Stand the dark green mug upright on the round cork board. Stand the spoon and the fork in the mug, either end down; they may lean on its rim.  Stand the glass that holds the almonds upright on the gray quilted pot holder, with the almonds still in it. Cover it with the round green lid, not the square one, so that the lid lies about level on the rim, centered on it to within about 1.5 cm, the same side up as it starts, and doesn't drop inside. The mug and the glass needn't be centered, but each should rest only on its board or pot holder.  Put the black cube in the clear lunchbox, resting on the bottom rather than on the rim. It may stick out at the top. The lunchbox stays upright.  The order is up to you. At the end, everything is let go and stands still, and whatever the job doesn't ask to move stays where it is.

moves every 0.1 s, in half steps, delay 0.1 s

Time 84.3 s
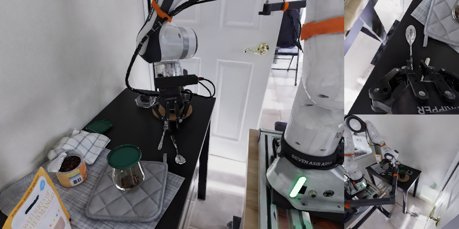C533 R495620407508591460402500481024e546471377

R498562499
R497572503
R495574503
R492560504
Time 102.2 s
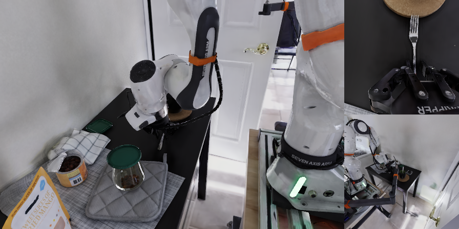C533 R483634416507591540599500484026e531477370

R501496498
R503496499
R503496499
R503496499
R503496499
R503496499
R503496499
R503496499500498500474
R503496499500498500474
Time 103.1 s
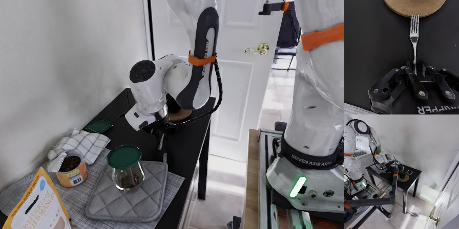C533 R483634416507591540599500484024e531477370

R503496499500498500477
R503496499500500500486
R503496499500500500493
R503498499500500500493
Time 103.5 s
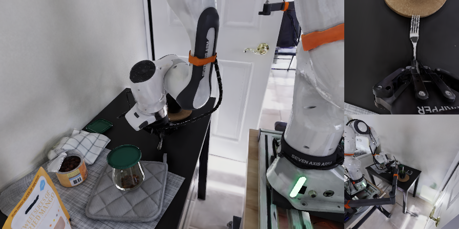C533 R483634416507591540599500484007e531477370

R503498499500500500493
hold
hold
hold
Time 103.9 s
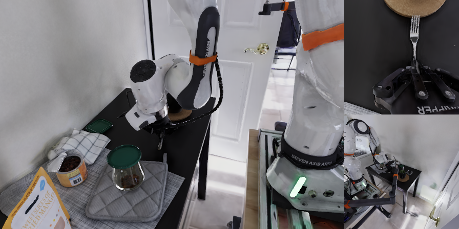C533 R483634416506591540599500484007e532476370

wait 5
R499482502
R499464504
R501426511492506506493
R507392517482514511493
R512368523469522520493
R517382520469520520493
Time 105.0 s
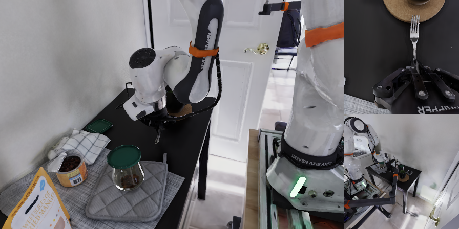C533 R481626417504593536598504479007e539472370

R521382519466522523493
R520406508469518520493
R517406507464522522493
R511420504466518521493
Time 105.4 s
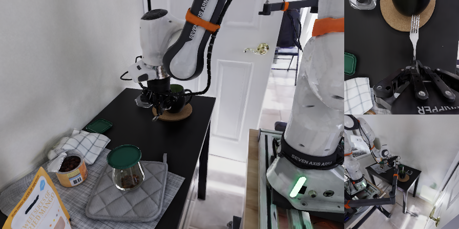C533 R483609422496598520593511465007e556465368

R507396511455528532493
R507378523443536541493
R507358538432542550493
R504354568430546556493
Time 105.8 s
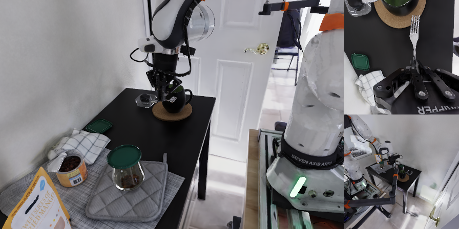C533 R484596424482598500583515446007e568463365

R501358590430548558493
R499394623432546558493
R498428650434546557493
R495468660446538546493
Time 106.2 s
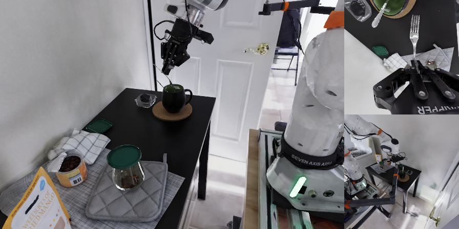C533 R488575436451583474560511421007e577462367

R491502665458530535493
R483524635473518521493
R475534607484508512493
R472532571492502506493
